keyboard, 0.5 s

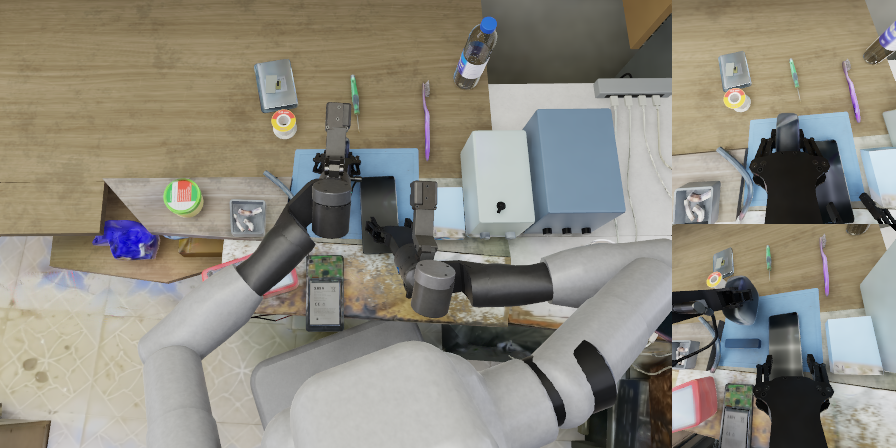R 105 1092 301, -16 76 63, 98 19 1, 64. L 4 1069 430, 4 76 64, 100 1 -8, 39. Camera 1142, 0 96 26, 100 0 0

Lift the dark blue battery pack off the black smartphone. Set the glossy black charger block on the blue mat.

R> z2 L> a1 s1 x39
